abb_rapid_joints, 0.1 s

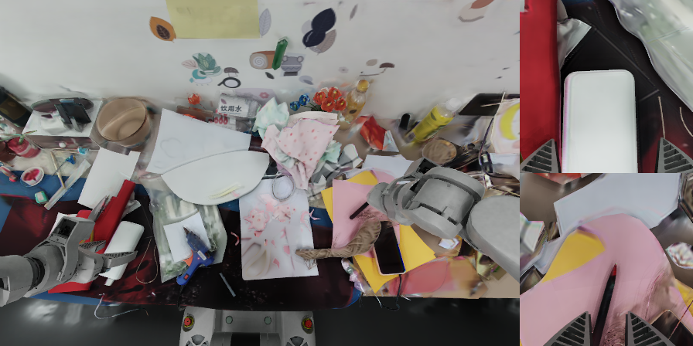R joints 26 -48 -114 -74 160 -21 -62, 657 -349 93, 28 -19 -94, -57 -82 0, 29. L joints -25 73 111 -100 -109 56 20, 517 351 41, 25 -7 -97, -26 -97 0, 85. Camera 459 -28 743, 39 0 -92, 3 -100 1
T_ROB_R: MoveAbsJ [26.0,-48.1,-113.8,-74.1,159.8,-20.9,-61.5], vmax, fine, tool0;
T_ROB_R: g_MoveTo 29.2;
T_ROB_L: MoveAbsJ [-24.6,73.0,110.8,-99.8,-108.5,56.4,19.5], vmax, fine, tool0;
T_ROB_L: g_MoveTo 84.6;

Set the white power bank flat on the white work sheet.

T_ROB_R: g_MoveTo 30.7;
T_ROB_L: MoveAbsJ [-23.7,72.7,111.1,-99.6,-107.7,55.4,19.3], vmax, fine, tool0;
T_ROB_L: g_MoveTo 86.4;
